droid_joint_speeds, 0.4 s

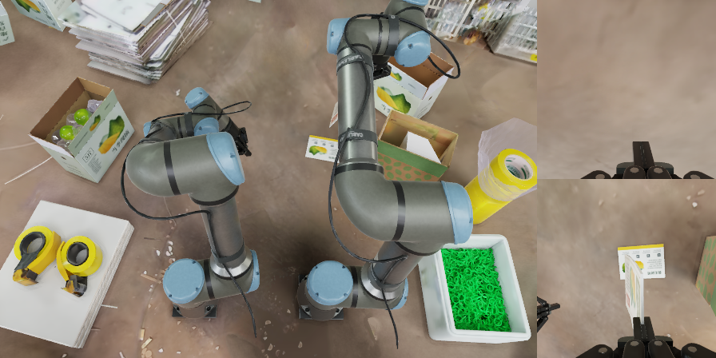R joints -91 -98 -73 -98 101 14, 547 -296 411, 5 18 -98, -26 -95 -19, 2. L joints -78 -110 -112 -65 63 -58, 508 53 62, -13 -48 -87, 96 -26 0, 1. Camera -231 -43 1269, 46 1 -89, 1 -100 -1

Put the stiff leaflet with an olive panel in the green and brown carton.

[-0.44, -0.06, 0.32, -0.35, -0.36, -0.03, 1.00, 0.00, 0.00, 0.00, 0.00, 0.00, 0.00, 1.00]
